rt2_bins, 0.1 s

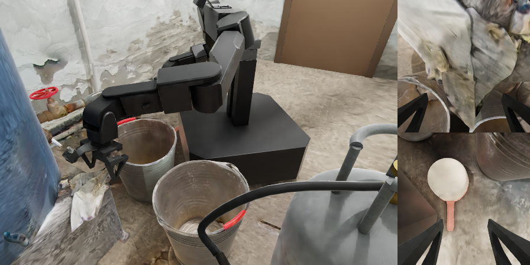R 390 -304 270, 32 37 -87, 76 -65 0, 59. L 598 546 460, 14 15 -98, 74 -67 0, 95. Base. Camera 423 1119 956, -15 -81 -56, -98 18 0

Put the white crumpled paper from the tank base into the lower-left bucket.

0 128 128 128 128 128 128 102 128 128 126 128 129 128 13 128 128 128
